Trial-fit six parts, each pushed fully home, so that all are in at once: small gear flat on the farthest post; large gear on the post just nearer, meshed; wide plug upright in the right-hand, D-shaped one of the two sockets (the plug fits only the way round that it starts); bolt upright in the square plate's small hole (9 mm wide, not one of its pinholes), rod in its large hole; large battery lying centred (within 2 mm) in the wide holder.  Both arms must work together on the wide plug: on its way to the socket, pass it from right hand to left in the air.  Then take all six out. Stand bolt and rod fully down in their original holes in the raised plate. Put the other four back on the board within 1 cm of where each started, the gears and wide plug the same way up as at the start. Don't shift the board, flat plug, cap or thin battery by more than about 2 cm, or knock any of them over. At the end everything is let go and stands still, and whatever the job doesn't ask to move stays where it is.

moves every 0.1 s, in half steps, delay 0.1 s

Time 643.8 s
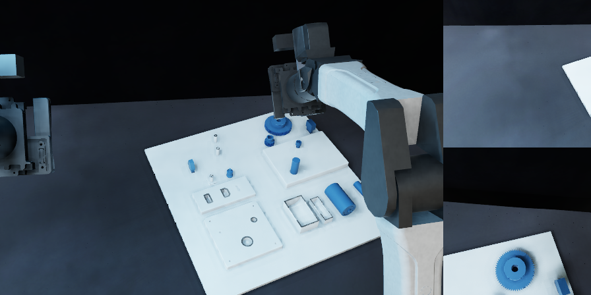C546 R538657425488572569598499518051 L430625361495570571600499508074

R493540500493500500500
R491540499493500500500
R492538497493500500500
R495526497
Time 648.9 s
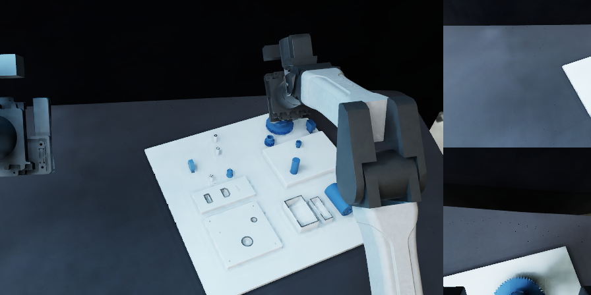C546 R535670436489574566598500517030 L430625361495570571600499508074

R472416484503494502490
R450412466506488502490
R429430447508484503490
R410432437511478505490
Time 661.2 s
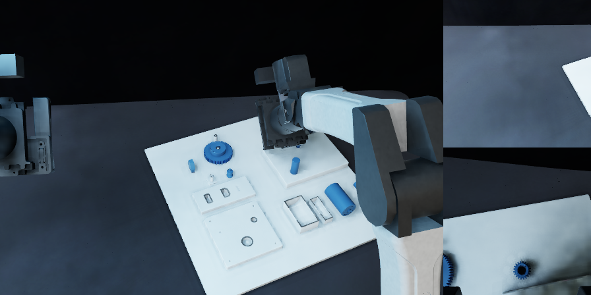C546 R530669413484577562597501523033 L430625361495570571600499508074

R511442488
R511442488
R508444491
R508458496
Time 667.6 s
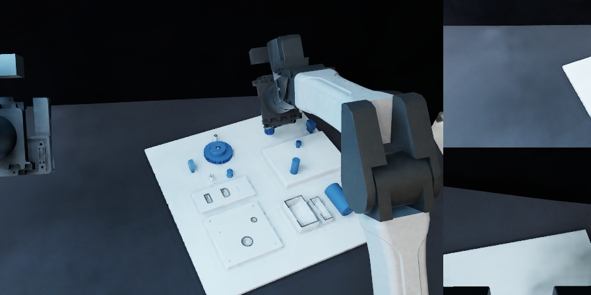C546 R528664426485575565597500524012 L430625361495570571600499508074

R402454477506490502490
R395464477507490504490
R399472482507492504490
R413480489508496506490
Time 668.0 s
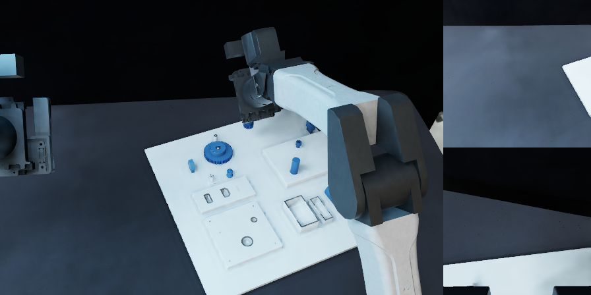C546 R514659424480572566595499530012 L430625361495570571600499508074

R426486495508498506490
R445498499505500503490
R454512503505500503490
R465520505505502503490
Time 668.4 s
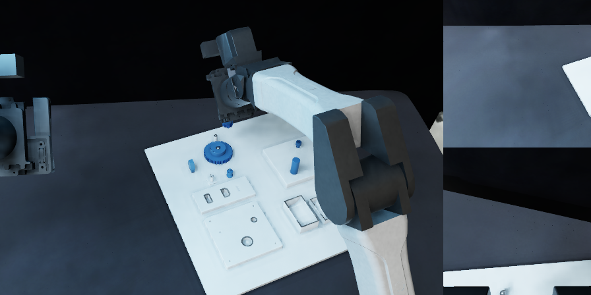C546 R505658423477571567594499533012 L430625361495570571600499508074

R468524505505502503490
R467524502505500503490
R470524499504500505490
R473522496
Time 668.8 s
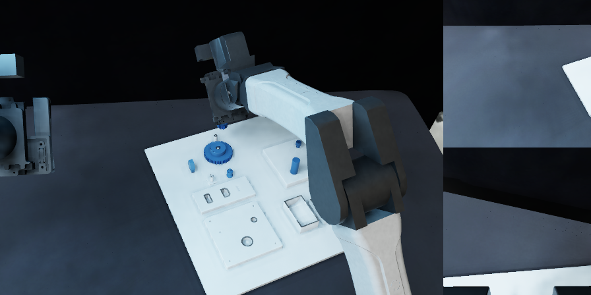C546 R502660424477569568594498533012 L430625361495570571600499508074

R480526494
R484534492
R485540490
R485542490
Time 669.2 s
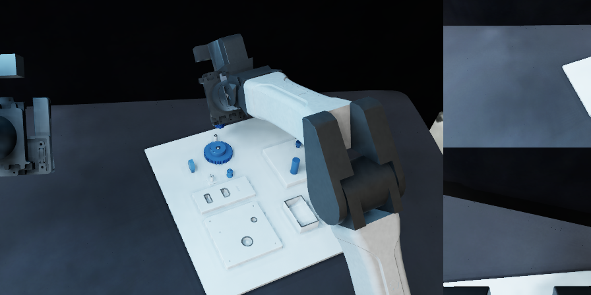C546 R501660425476568570594499533012 L430625361495570571600499508074

R483534489
R485526490
R485520490
R485518490
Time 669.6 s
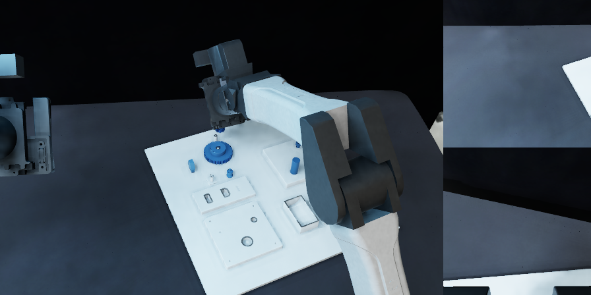C546 R501663425476568569594499533012 L430625361495570571600499508074

R485520490
R485520490
R488518489
R490512493
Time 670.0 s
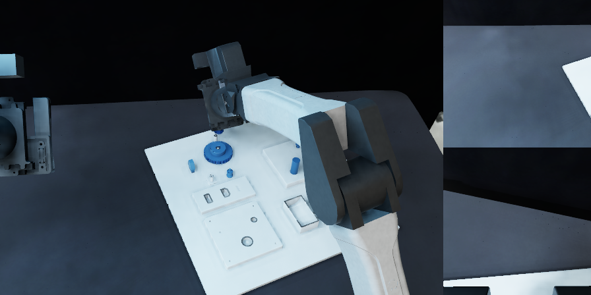C546 R500664424476568569594499533012 L430625361495570571600499508074

R495506497
hold
hold
hold
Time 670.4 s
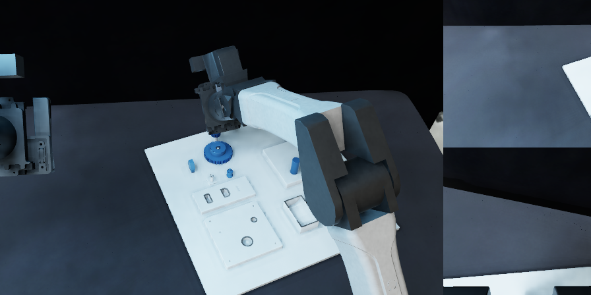C546 R499665423476568569594500533012 L430625361495570571600499508074

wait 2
R504506501
R505510503
R505512503
R504512505
R505510506
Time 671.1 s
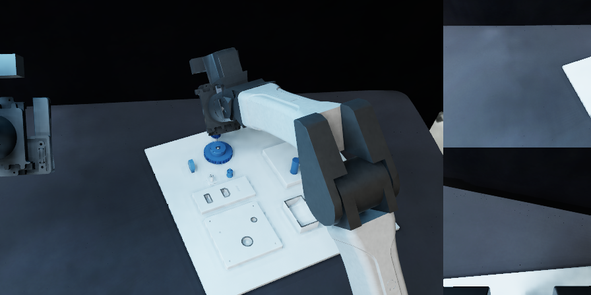C546 R499666423476568569594500533012 L430625361495570571600499508074

R504508508
R504506508
R503504507
R503506507
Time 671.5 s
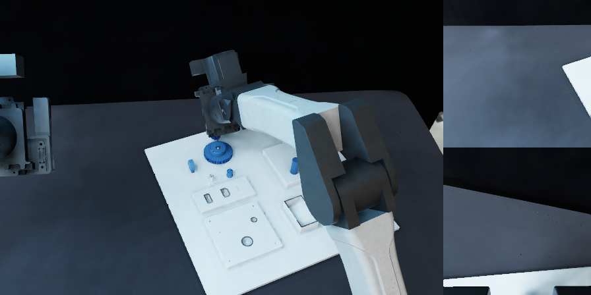C546 R499668424476568569594500533012 L430625361495570571600499508074

R503506507
R503504507
R502504504
R502498504
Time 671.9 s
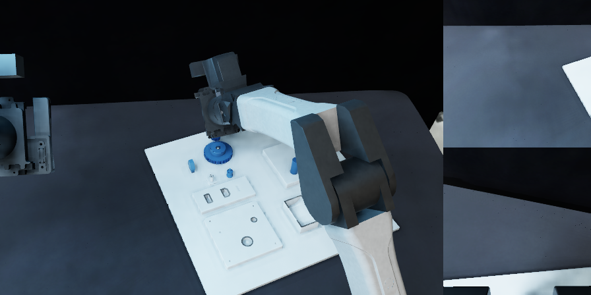C546 R499669424476568569595500533012 L430625361495570571600499508074

R502496504
R502496504
R501496503
R501496503
R501496503
R501496503
R501496503
R501494503
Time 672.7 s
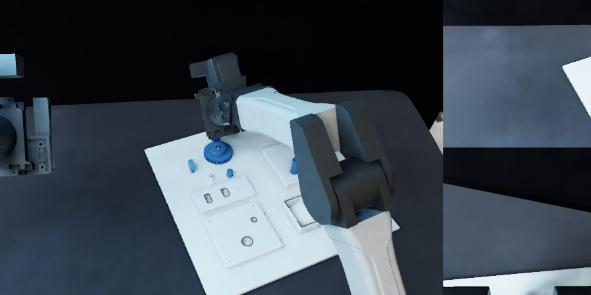C546 R499669424476568569595500533012 L430625361495570571600499508074

R502494501
R502494501
R502496501
R502496501
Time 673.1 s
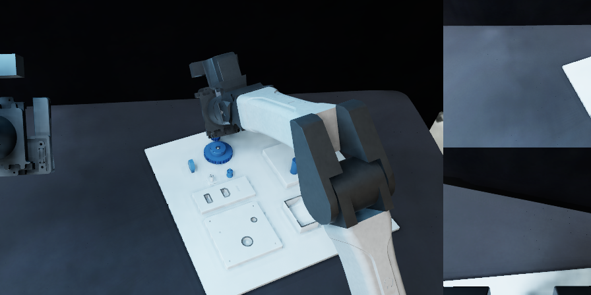C546 R499669424476568569594500533012 L430625361495570571600499508074

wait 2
R499504502
R497508501
R497510501
R498514499
R497518498
R497522498
R497526498
R498526499
R498524499
R497522498
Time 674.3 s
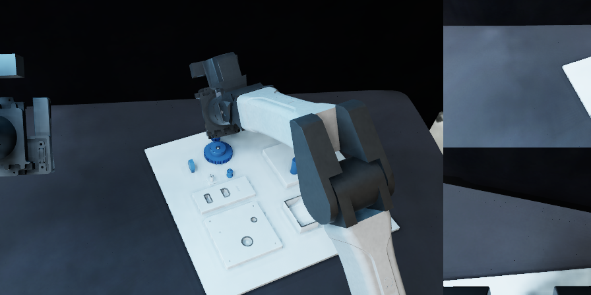C546 R499670424476569569594500533012 L430625361495570571600499508074

R497520498
R498520499
R498518499
R498512499
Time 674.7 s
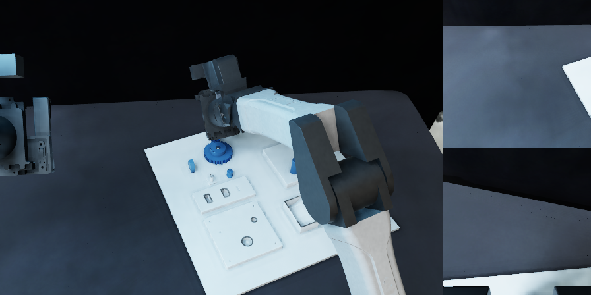C546 R499671424476568569594500533012 L430625361495570571600499508074

R498506499
R497504498
R497504498
R499504497
R499504497
